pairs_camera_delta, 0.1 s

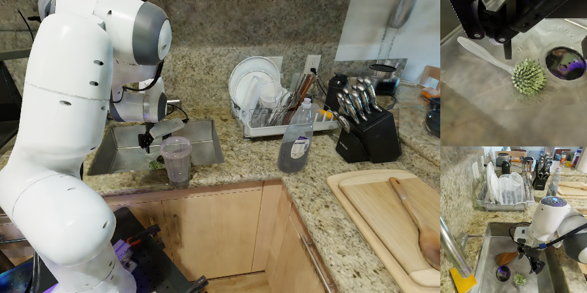R -280 8 1049, -12 73 67, 73 -39 56, 80. Camera 739, 0 -82 -57

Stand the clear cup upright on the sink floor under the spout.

position x=+38 y=-32 z=-89 rotation rx=-0.4 ry=+6.3 rz=+4.2 grip=+1
